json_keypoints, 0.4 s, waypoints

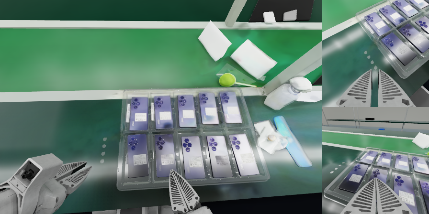R 447 -162 108, 81 25 -53, 29 -96 1, 0. L 483 120 106, 34 -23 -91, -57 -82 -1, 17. Camera 460 -100 611, 41 -6 -91, -6 -100 5
{"right": {"points": [349.0, -191.3, 171.6, 443.7, -152.1, 108.3, 449.6, -171.2, 108.5]}, "left": {"points": [441.7, 148.0, 214.7, 472.6, 105.1, 105.4, 493.6, 135.4, 105.7]}}

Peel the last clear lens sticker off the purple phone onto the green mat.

{"right": {"points": [348.8, -190.7, 172.5, 443.7, -151.5, 109.4, 449.5, -170.7, 109.6]}, "left": {"points": [439.8, 149.4, 215.7, 469.7, 106.3, 106.1, 491.2, 137.7, 106.2]}}
